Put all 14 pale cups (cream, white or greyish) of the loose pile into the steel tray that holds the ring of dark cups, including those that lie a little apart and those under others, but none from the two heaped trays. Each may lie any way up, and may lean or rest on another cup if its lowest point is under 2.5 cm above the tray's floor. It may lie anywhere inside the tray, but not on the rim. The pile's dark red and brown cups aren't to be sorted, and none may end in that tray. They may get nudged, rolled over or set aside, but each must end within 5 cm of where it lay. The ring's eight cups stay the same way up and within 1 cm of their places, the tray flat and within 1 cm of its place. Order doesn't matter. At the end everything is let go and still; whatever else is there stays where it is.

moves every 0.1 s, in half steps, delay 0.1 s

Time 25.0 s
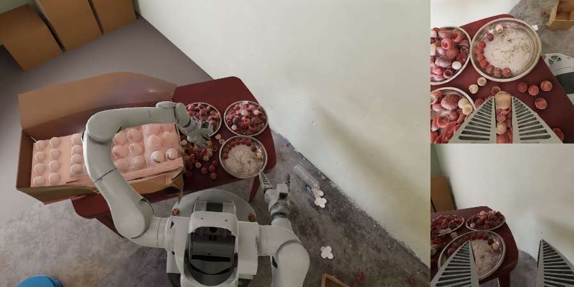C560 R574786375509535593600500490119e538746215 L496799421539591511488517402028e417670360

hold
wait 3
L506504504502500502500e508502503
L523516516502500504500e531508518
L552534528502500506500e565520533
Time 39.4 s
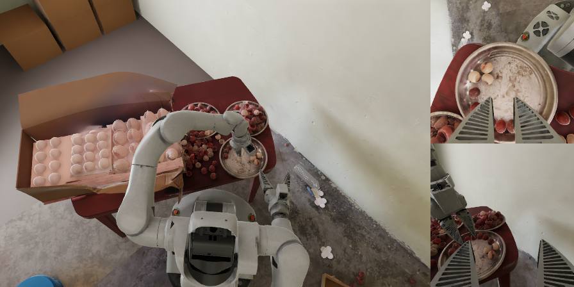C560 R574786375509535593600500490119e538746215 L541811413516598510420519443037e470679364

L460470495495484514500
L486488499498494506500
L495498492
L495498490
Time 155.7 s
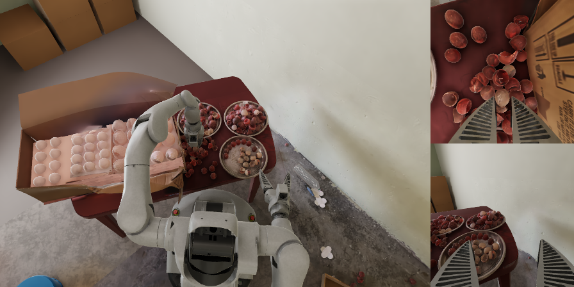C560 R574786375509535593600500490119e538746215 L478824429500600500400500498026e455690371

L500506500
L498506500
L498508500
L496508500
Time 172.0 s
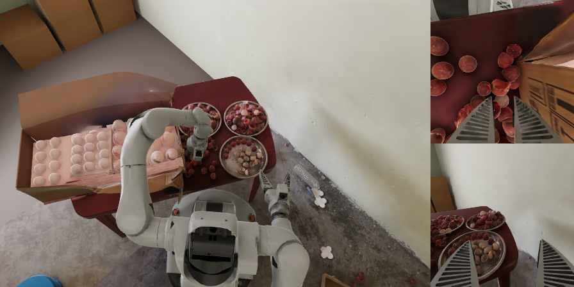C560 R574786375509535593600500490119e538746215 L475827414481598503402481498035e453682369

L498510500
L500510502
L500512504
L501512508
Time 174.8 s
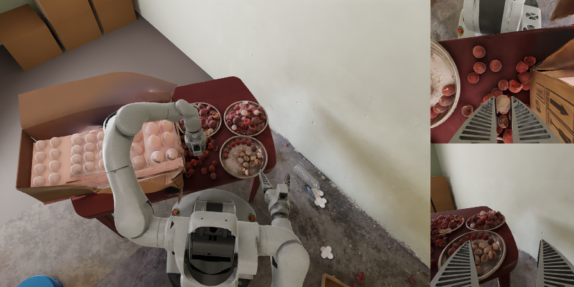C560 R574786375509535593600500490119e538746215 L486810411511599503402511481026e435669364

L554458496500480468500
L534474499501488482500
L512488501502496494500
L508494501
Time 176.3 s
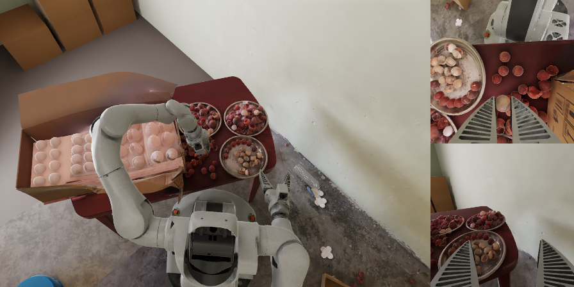C560 R574786375509535593600500490119e538746215 L493805411524597504407524473026e430667362

L609568506502500506500e597548539
L651596481e627572540
L670604447496502502500e633584530
L657594424494502500500e615580513
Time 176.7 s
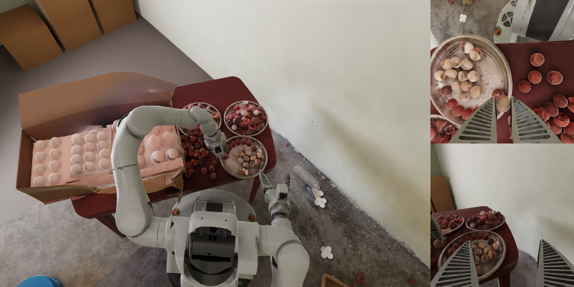C560 R574786375509535593600500490119e538746215 L519816412524597507407525473026e446676367

L603566434e577556504
L539534465e534526499
L501514488
L492508497
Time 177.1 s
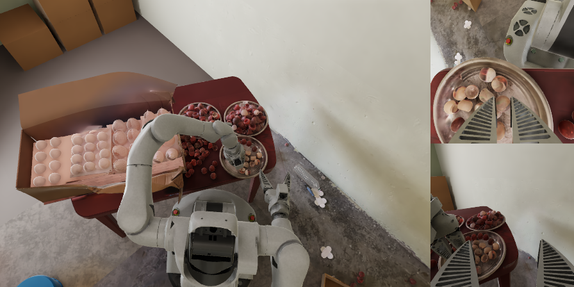C560 R574786375509535593600500490119e538746215 L538826403525597505407525474026e461685369

L492508497
L490506497
L490506497
L492506497
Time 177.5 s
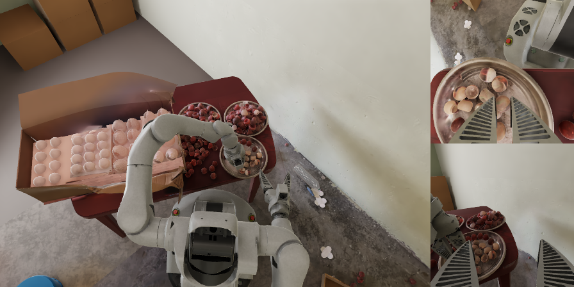C560 R574786375509535593600500490119e538746215 L538826403524597505407525473026e461685369

L494504496
L496502498
hold
hold
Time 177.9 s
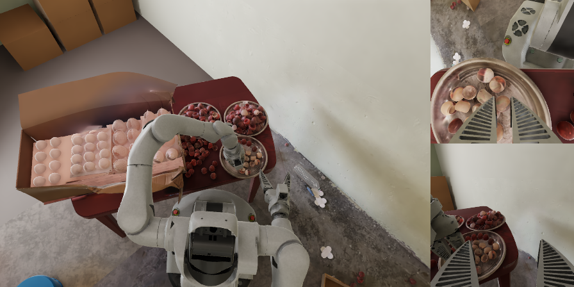C560 R574786375509535593600500490119e538746215 L537826402524597505407524473026e461686369

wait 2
L500508500
L500516500
L500512498
L504506502
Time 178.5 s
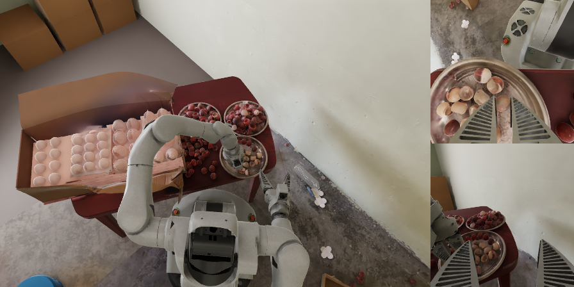C560 R574786375509535593600500490119e538746215 L536828402523597504407523473026e461687369

L504502504502500498514
L504500504502500498509
L504486504502500498510
L504474504502500496506
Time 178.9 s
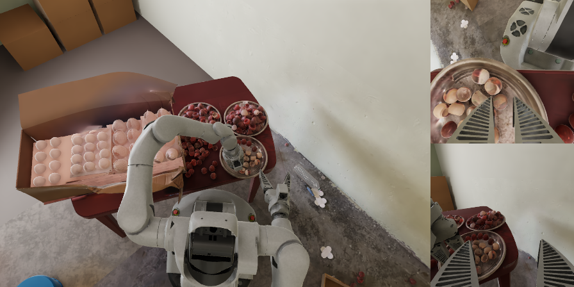C560 R574786375509535593600500490119e538746215 L536829401522597504407523473036e461686369

L494442506
L486416507
L471410516
L455416521
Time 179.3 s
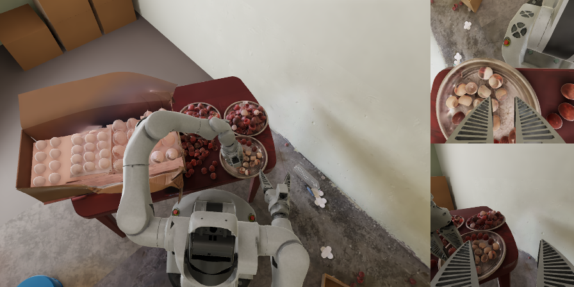C560 R574786375509535593600500490119e538746215 L533818402524597504407524473040e455679368

L450418524
L444422524
L444422526
L446422524
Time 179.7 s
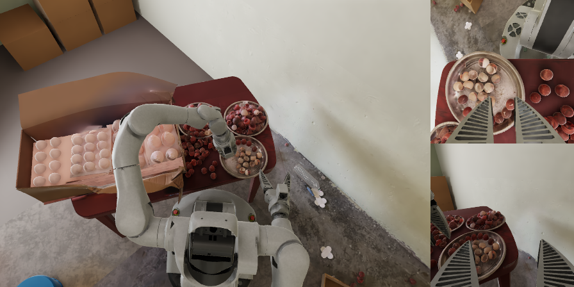C560 R574786375509535593600500490119e538746215 L523802407524597504407524473040e446669365

L469452514
L490482505
L498498498
L498498498
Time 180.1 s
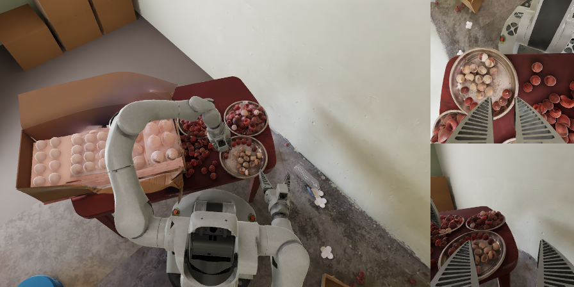C560 R574786375509535593600500490119e538746215 L518795409524597505407525473040e441665362

L498498498
hold
hold
hold
hold
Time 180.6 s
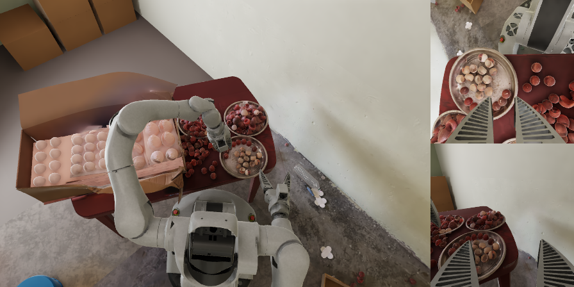C560 R574786375509535593600500490119e538746215 L518795409524597505407525473040e441665362

hold
hold
hold
hold
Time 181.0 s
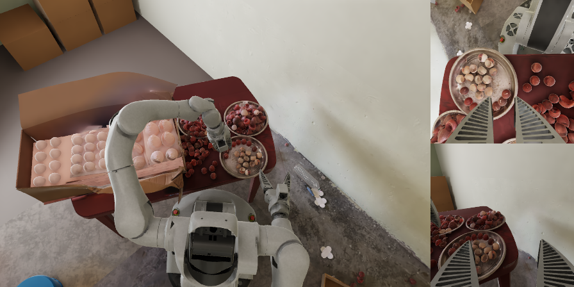C560 R574786375509535593600500490119e538746215 L518795409524597505407525473040e441665362

hold
hold
hold
hold
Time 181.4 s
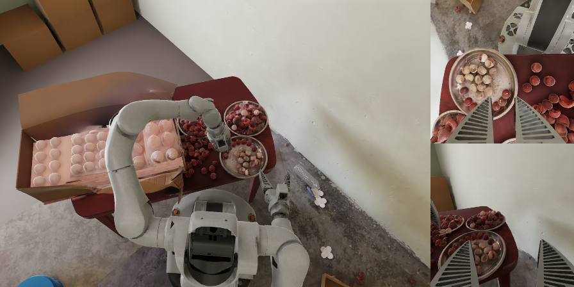C560 R574786375509535593600500490119e538746215 L518795409524597505407525473040e441665362

done
